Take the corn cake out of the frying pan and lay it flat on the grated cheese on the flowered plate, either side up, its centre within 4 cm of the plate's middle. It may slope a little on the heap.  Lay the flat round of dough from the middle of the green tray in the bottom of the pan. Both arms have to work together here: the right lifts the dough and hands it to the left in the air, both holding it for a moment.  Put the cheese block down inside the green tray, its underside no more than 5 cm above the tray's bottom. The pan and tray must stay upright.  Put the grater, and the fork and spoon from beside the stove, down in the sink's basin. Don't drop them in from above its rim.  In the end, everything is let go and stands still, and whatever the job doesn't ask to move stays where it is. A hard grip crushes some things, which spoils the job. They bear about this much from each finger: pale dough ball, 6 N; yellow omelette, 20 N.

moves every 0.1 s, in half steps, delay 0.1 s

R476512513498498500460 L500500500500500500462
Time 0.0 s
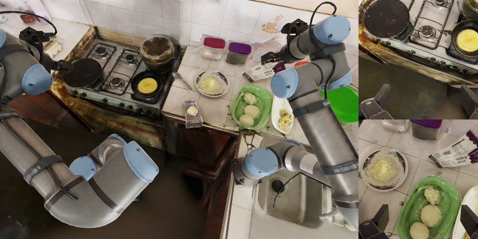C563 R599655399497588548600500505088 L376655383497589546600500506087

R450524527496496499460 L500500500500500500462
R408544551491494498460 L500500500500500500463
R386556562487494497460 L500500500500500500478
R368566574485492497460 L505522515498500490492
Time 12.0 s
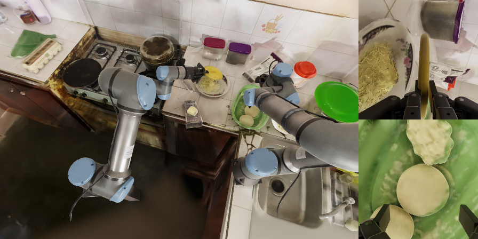C563 R612737393500600501600500510085 L543727448586537534530408524012

hold
R500514500 L502520500
R500528502498498500500 L504538499
R500540502 L506550499
R500540502498496500500 L504544501
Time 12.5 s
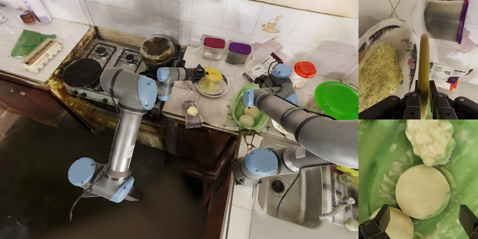C563 R612741393500600500599500511085 L544732448586537534530408524012

R500540502 L502536500
R500538502500496500500 L500530500
R500524500 L500518500
R500510498 L500508500
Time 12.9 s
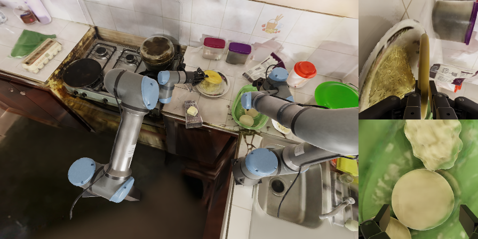C563 R612747394499600500599501512085 L544738448586537534530408524012

hold
hold
hold
R500514500 L500500500500500500518
R500528500500498498500 L500500500500500500518
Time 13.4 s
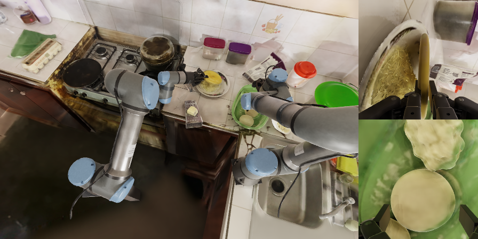C563 R612748394499600500599501512085 L544738448586537534530408524012

R498532500 L486496493500500500517
R498526500 L473494487500500500506
R498520500 L458488482
R500518500 L456486483
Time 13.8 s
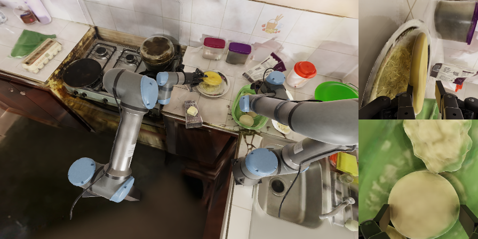C563 R612753394500600500599500513085 L540737446586537534530408524029

R500518500 L436478476
R500516502 L420470469
R500518500 L416466470
R500518500 L425468473
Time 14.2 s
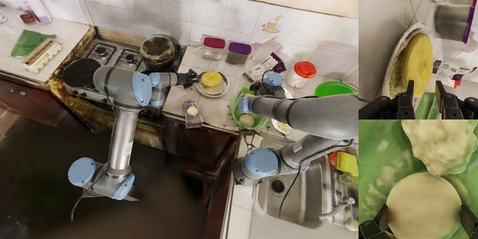C563 R612755394500600500599500513086 L528733441586537534530408524029

R500514498 L456480485
R500506498 L480490494
R500502500
hold
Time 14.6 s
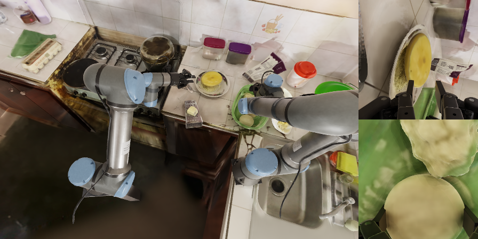C563 R612757394500600500599500513086 L522731439586537534530408524029

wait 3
R508484498 L491474486501498504500
R516466497 L484450471500496508500
R514428497 L471404449503494514500
R506406501 L465382438503494516500
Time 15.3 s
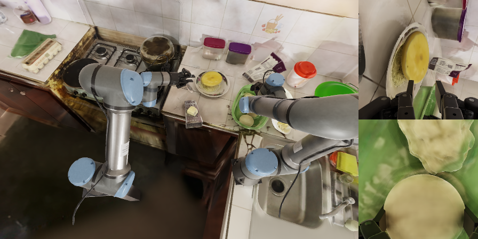C563 R614752393500600499599500513086 L520723435584541536533409525029

R491386506498504502500 L459366429504492518500
R479388508496508503500 L459368429504492518500
R443404522491522506500 L468392441503494516500
R415422532487532507500 L474414452504496511500
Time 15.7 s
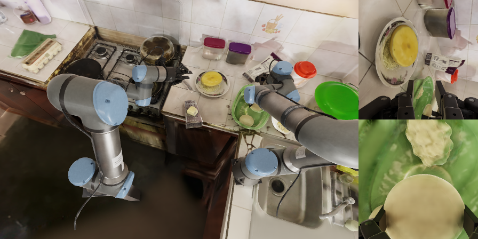C563 R610732394499600497600501508086 L513700422577549541542413525029

R385448546484544510500 L487456476501498506500
R377462548482546510500 L493480487
R371472549480548510500
R371472549478548511500
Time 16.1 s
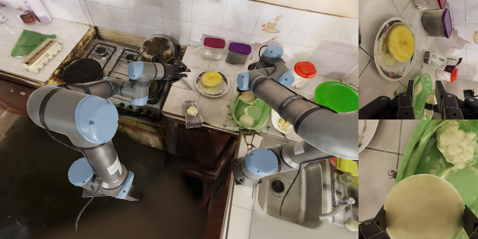C563 R589724403491599487598507480086 L511695419576551542544414525029

R371472549480548510500
R369472549480550510500
R369472549480550510500
R370472551478550511500
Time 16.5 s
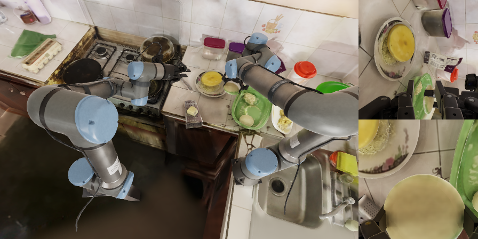C563 R566719412479596479586508450086 L511695419576551542544414525029

R372472551478548511500
R371472549480548510500
R371472549480548510500
R371472549480548510500
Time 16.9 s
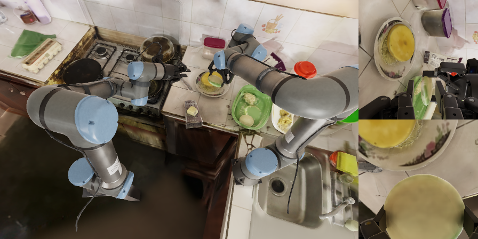C563 R543714421466591475566505425086 L511695419576550542544414525029

R392476543484540510500
R411482535487534507500
R453490520493518504500
R477494509496508503500
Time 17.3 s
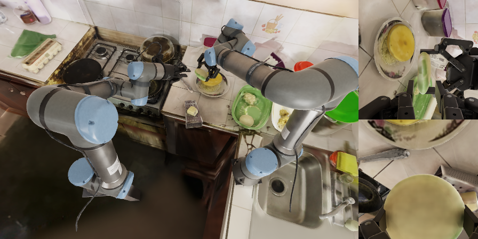C563 R526711427457587476548500412086 L511695419576550542544414525029

hold
hold
hold
hold
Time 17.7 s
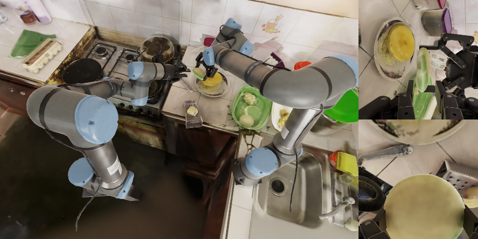C563 R526711427456587476548500412086 L511695419576550542544414525029

L518510509500500500521
L538520517500500500521
L554532526500500500520
L556536525500500500508
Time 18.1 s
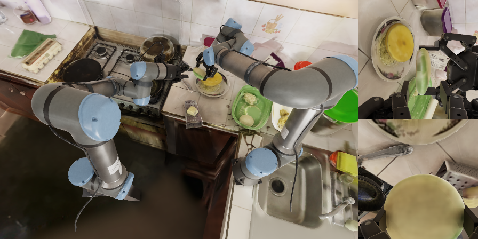C563 R526711427456586476548500412086 L516697421576550542544414524050

L550534524
L543530522
L539528521
L539528521
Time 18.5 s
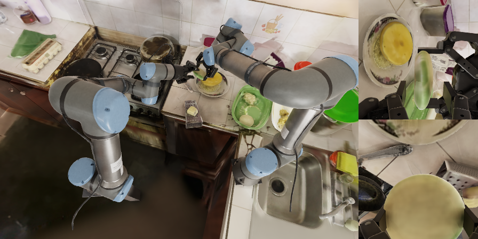C563 R526711427456586476548500412086 L524703425576550542544413524050

L537528521
L535526521
L523518514
L511508506
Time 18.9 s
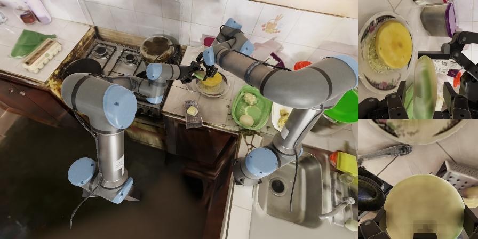C563 R526711427456586476548500412086 L530707429576550542544413524050

hold
hold
L500502500498500500474
L500502500498500500474
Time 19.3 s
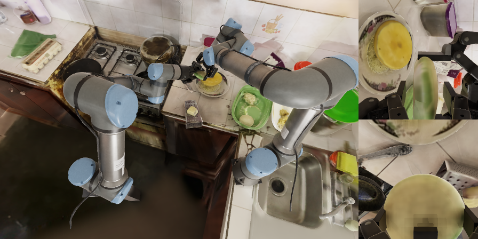C563 R526711427456586476548500412086 L530707429576550542544414524049

L500502500500500500474
L500498500500500500489
hold
hold
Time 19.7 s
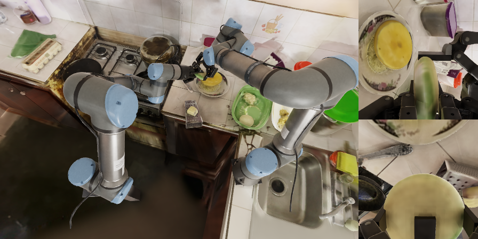C563 R526711427456586476548500412086 L530707429576551541544414525024

hold
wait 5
R505490503
R509480506
R518464510
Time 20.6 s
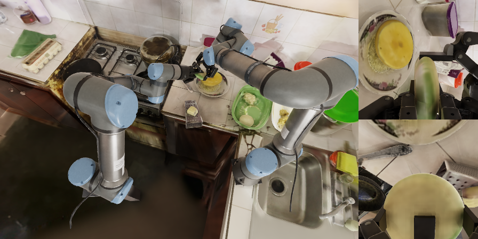C563 R526710427456586475548500412086 L530707429576551541544414525024

R523456514
R528444517
R530438518
R534440495505492495500 L473510508
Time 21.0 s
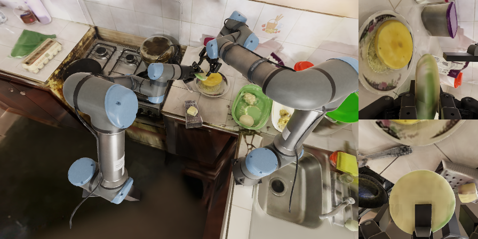C563 R531701430456586475548500412086 L530707429576551541544414525024

R535450472510486490500 L448518515498500502500
R527476441516478487500 L404532528497500507500
R518498427517476484500 L384536532498500509500
R507516415519472484500 L363542538496500509500
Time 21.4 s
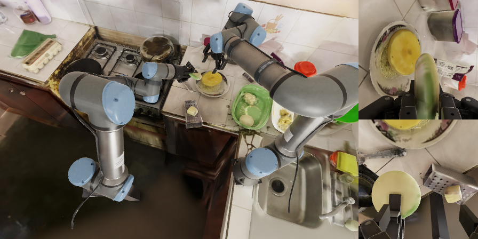C563 R536696422465591478558502418086 L516712433574554541547416526024

R503518418519472482500 L365542538495500507500
R491524418519472484500 L361542539495500507500
R482528420517472482500 L363544538495500507500
R466538425517474484500 L361542539496500509500
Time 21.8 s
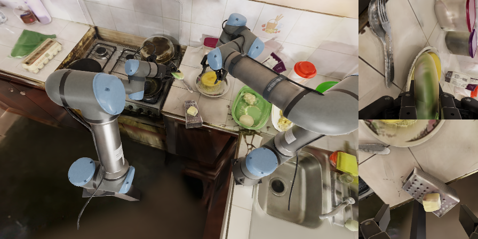C563 R536700407479596484572504430086 L491720440571558539551419529024

R459542431515476485500 L363542538496500509500
R450548437516478487500 L361542539498500509500
R447548439516478487500 L363544538495500507500
R443550440516478487500 L365548538495500507500
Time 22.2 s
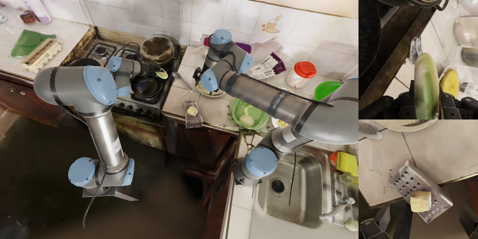C563 R528708395490599491581503442086 L466727447568563538555422531024

R443548440514478487500 L369550537495500507500
R448544445512480487500 L403568532497500507500
R455538452510484490500 L435586530
R474522473507490494500 L480600521
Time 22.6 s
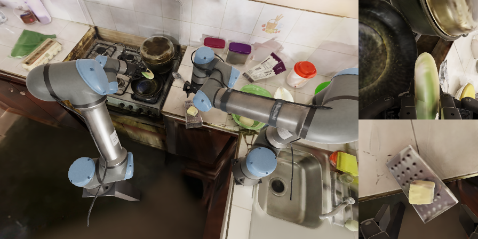C563 R518716385499600498588500453086 L447739453565567536558426533024

R489510488 L499598516
L516590509
L516586507
L509568504
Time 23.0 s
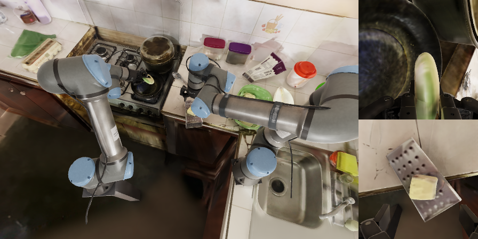C563 R517717384500600500589500454086 L448755455565567536558426533024

L504554501
L500528500
L500514500
hold
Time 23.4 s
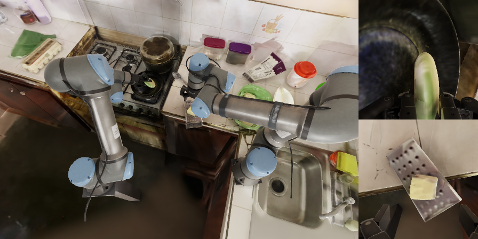C563 R517717384500600500589500454086 L448762456565567536558426533024

hold
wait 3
R500526502500508500486 L502500500500500500518
R503550504500514500486 L502500500500500500518
R505574503500518498486 L500500500500500500517
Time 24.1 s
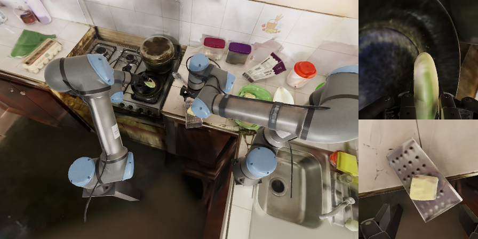C563 R517721384500600500587500451072 L448762456565567536558426533036

R505576503500514498500 L500500500500500500505
R502570502500508500500 L491490494
R502560502 L479478488
R500550502 L470466482
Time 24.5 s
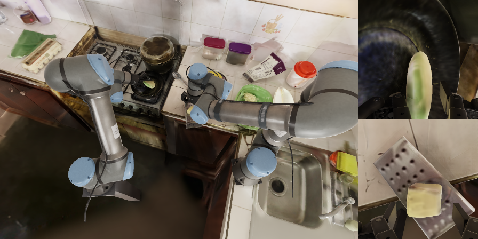C563 R518733384499600500584501446072 L447761455565567536558426533041

R500548500 L468462482
R500532500 L463456479
R502516500 L457450478
L445426470
